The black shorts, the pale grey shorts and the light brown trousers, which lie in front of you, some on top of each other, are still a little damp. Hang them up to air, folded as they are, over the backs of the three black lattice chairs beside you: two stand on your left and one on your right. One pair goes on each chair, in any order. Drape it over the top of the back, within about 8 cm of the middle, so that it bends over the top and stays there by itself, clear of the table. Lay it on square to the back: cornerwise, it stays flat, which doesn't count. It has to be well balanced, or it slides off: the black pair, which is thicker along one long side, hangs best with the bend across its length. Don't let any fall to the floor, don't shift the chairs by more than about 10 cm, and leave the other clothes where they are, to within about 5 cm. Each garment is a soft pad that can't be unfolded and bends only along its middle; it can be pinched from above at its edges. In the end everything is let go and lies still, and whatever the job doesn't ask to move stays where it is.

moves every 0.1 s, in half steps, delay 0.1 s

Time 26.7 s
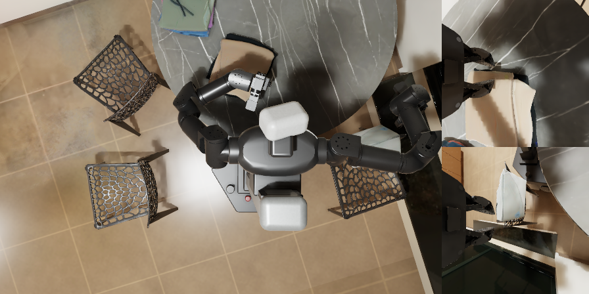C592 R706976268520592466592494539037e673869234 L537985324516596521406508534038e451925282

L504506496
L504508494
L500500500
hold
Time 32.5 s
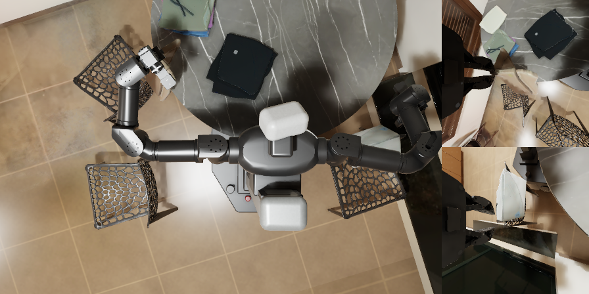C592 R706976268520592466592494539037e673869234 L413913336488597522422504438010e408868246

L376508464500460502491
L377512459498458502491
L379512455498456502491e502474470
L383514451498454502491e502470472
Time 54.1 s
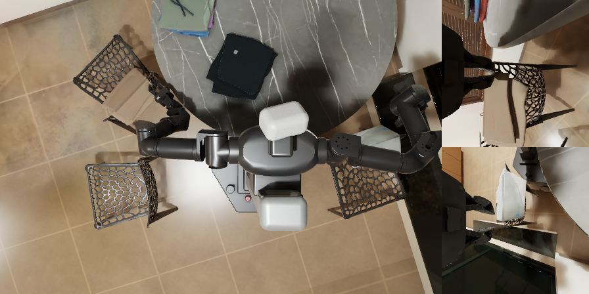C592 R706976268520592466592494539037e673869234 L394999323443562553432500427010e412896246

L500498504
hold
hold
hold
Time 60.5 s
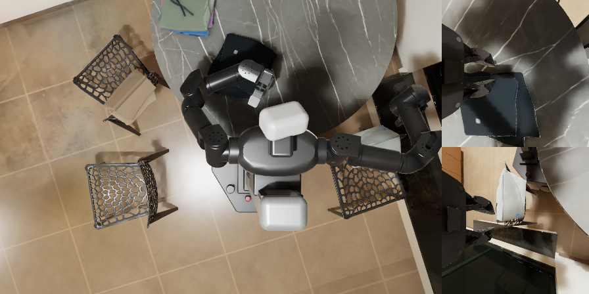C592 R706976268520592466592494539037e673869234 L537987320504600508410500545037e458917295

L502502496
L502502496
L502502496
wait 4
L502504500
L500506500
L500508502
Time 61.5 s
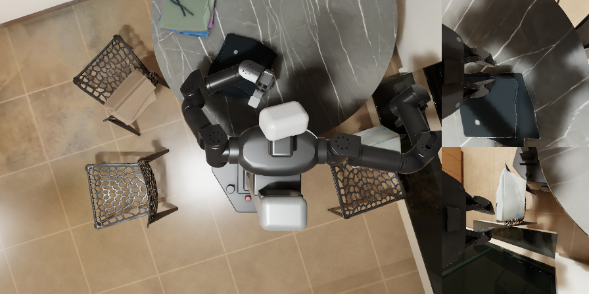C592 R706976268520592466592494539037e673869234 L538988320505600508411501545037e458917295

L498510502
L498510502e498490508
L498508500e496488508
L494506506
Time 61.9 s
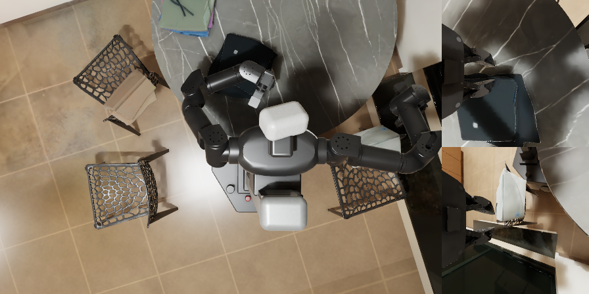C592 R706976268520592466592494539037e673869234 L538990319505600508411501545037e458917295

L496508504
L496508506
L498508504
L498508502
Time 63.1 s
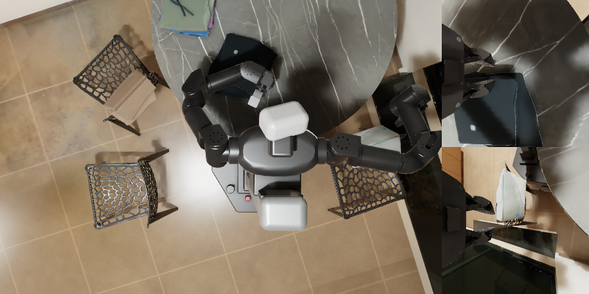C592 R706976268520592466592494539037e673869234 L538994321505600508411501545038e459917295

L500500500
L500498500
hold
hold
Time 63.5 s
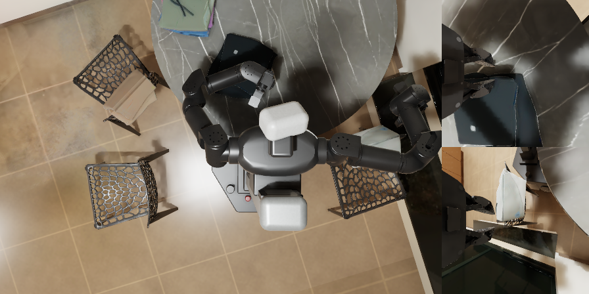C592 R706976268520592466592494539037e673869234 L538993320505600508411501545038e459917295

hold
L498500502502500500462
L498504502502500500462
L498504500500500500472
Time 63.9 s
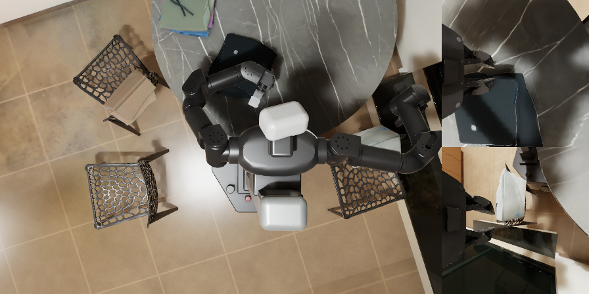C592 R706976268520592466592494539037e673869234 L538993321504599509411500545009e459917295

L502504496498500498491
L502504496498500498492
L502504498498500498492
L502504498
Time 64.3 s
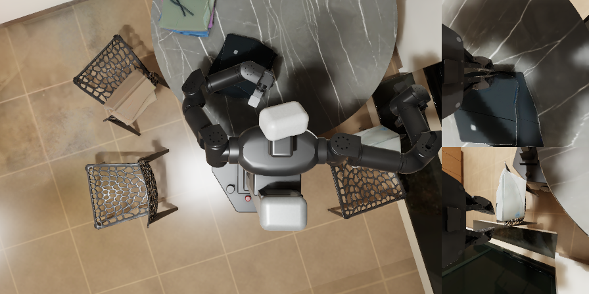C592 R706976268520592466592494539037e673869234 L538993321505600509411500545009e459917295

L502502496
hold
hold
L500500500
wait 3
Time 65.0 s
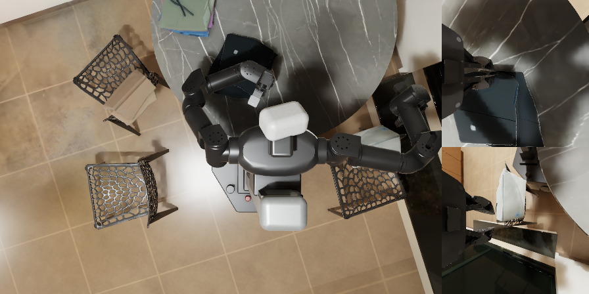C592 R706976268520592466592494539037e673869234 L538993321505600508411501545009e459916295

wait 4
L498492500
L496486500
L492470502500500498492
L486458505498500496492
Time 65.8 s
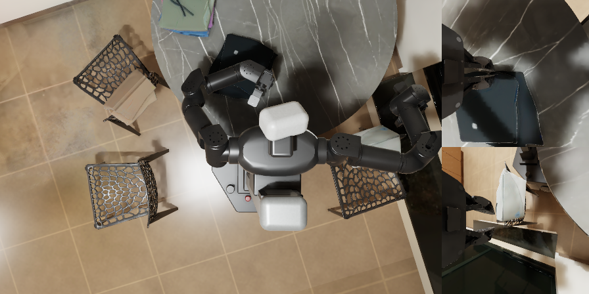C592 R706976268520592466592494539037e673869234 L538991321506600507411502545009e457915296

L479442511498500494492
L471432518498498494492
L463418524500498492492
L458408527498498492492
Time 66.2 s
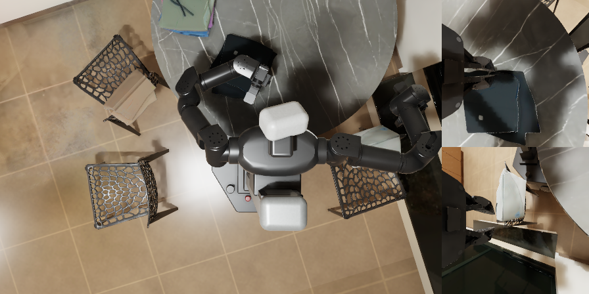C592 R706976268520592466592494539037e673869234 L533978322511599504411508545009e451909296

L452396529497498490492
L450388531497498488492
L448384535499494486492
L448384537499492488492
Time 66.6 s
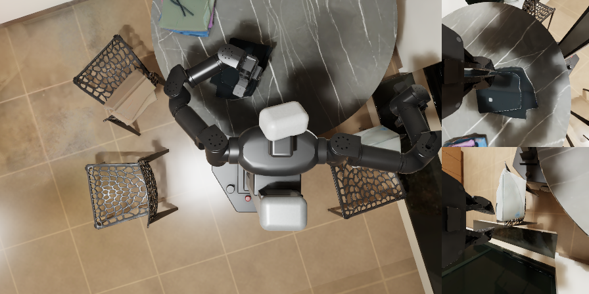C592 R706976268520592466592494539037e673869234 L523957326518598500411517543009e441899296

L448384535499488488492
L452384535499482488492
L452388531501474488492
L453390525501470488492e448438467
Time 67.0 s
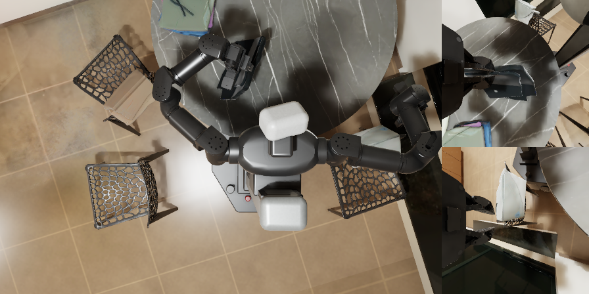C592 R706976268520592466592494539037e673869234 L514935331527596500408525531009e432888292

L449400513501464490492e443440453
L446408507502460492492
L440422496502456496492
L433428490502452498492
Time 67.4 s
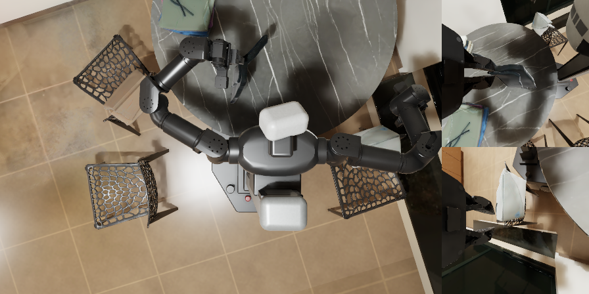C592 R706976268520592466592494539037e673869234 L504918333531595507405531504009e421878281

L421444479502452502492
L412456473502452504492
L402468464502454504492
L395476458502456506492
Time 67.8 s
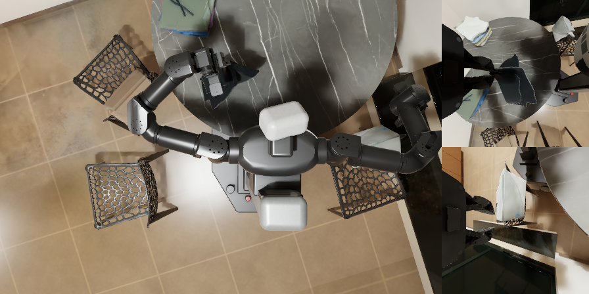C592 R706976268520592466592494539037e673869234 L487910327525595515409529472009e412872262

L391484453500460508492
L389486449500462506491
L386490445500464506492
L388490443500464506492
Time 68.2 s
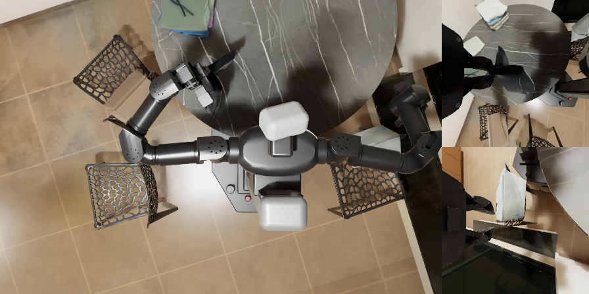C592 R706976268520592466592494539037e673869234 L465908317516597520418524448009e409865237

L392492437498468506492e526452366
L394494432498470504491e538448371
L393494426496470506491
L397494422496470504491
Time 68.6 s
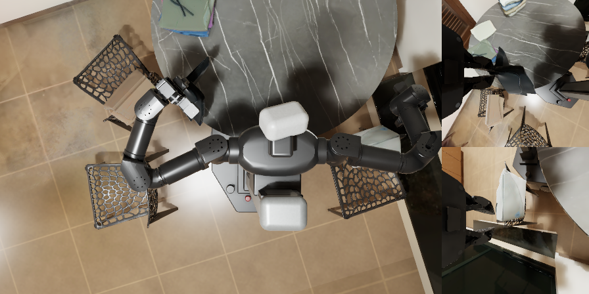C592 R706976268520592466592494539037e673869234 L444907303509598520430521432009e415858212

L405496418498470504491
L407496416498470504491e564474408
L412496409498472504491e567472418
L412498405496472502491
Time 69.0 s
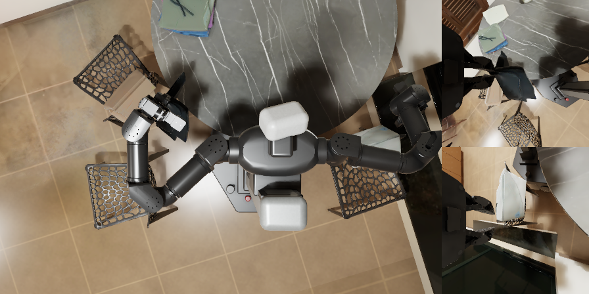C592 R706976268520592466592494539037e673869234 L426907286502598519444517419009e426855194

L418498403496472502491
L422498399496472502491
L427498394496472504491e565482450
L429498392496470504491e566476458
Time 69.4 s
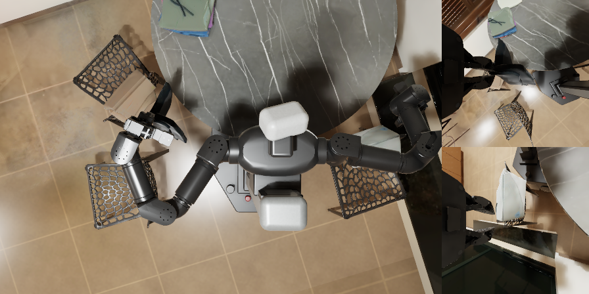C592 R706976268520592466592494539037e673869234 L411907266498599517459514410009e437853183

L435498388494468502491
L439500388496468500491
L445502385496468502491
L447502385496468502491e547486479
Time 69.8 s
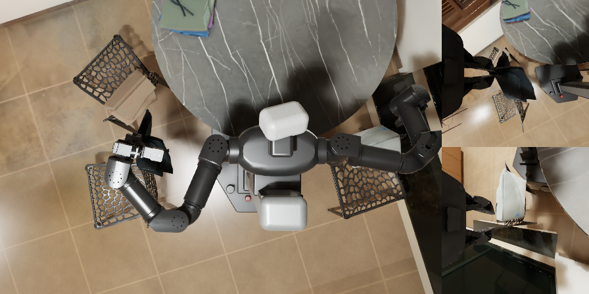C592 R706976268520592466592494539037e673869234 L398908244493599512479510403009e448851176

L453502385494466500491e545478485
L454502379492462500491
L458504376492460500491
L460506376492460500491
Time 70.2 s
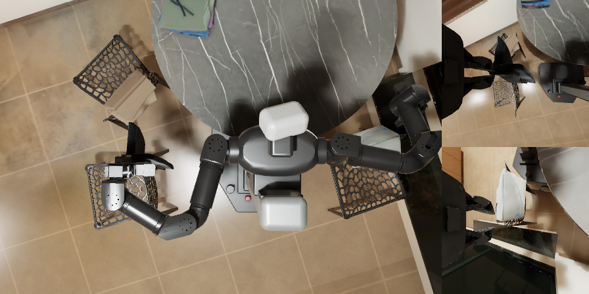C592 R706976268520592466592494539037e673869234 L389908221491599505503506400009e455849173

L462510378492456500491
L466512378492454498491e518482499
L471512380492450496491e512476503
L472512377490448497491
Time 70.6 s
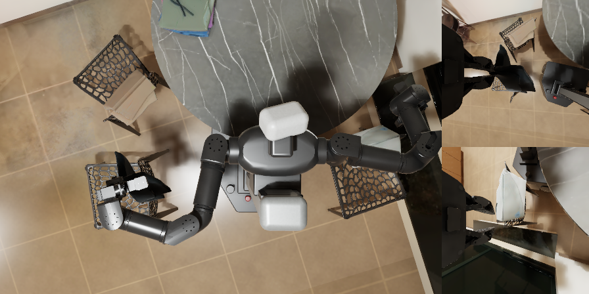C592 R706976268520592466592494539037e673869234 L382911197492600497535500406009e458849172

L475514389490450497492
L478514399492452496492
L481514417494460496492e485484511
L483512427494464496492e483480515
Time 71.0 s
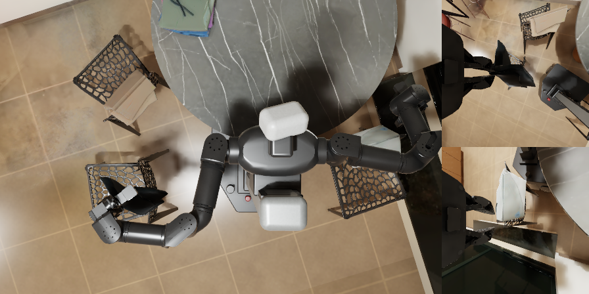C592 R706976268520592466592494539037e673869234 L378915177497600491563494423009e457847173

L488508441492470496492
L489506453494476496492
L492504468496484498491
L495502478498488500492
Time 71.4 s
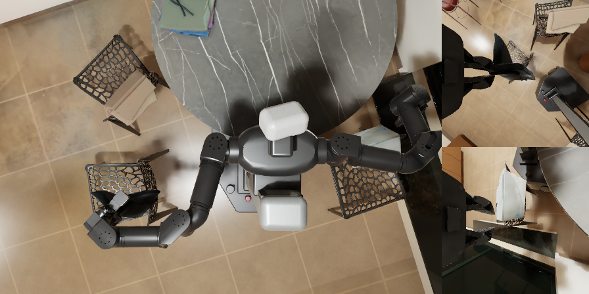C592 R706976268520592466592494539037e673869234 L376917167502599486576490435009e454845175

L497500490e496488506
L498498496e496486508
L500496498
L498496498
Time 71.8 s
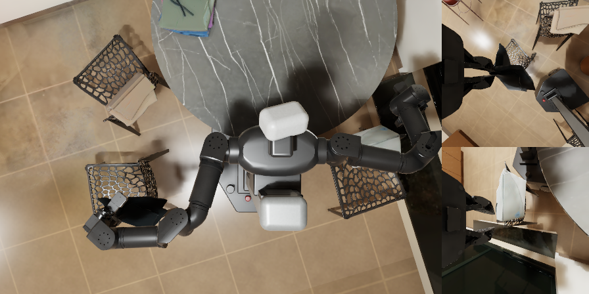C592 R706976268520592466592494539037e673869234 L376917166502599486577490438009e454845175

L498496500
L498496500
L498496500
hold
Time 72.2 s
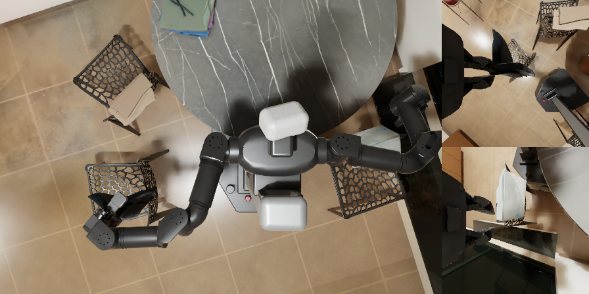C592 R706976268520592466592494539037e673869234 L375917166502599486577490437009e454844175

hold
hold
hold
hold
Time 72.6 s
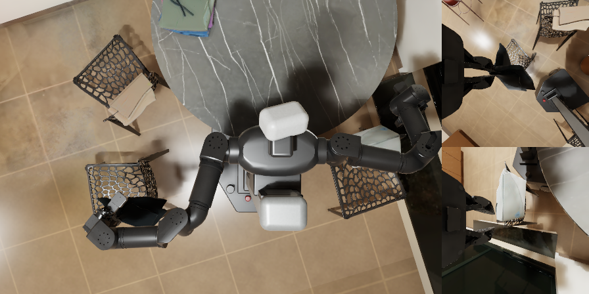C592 R706976268520592466592494539037e673869234 L375917166502599486577490437009e454844175

hold
hold
L500506500
L500512500
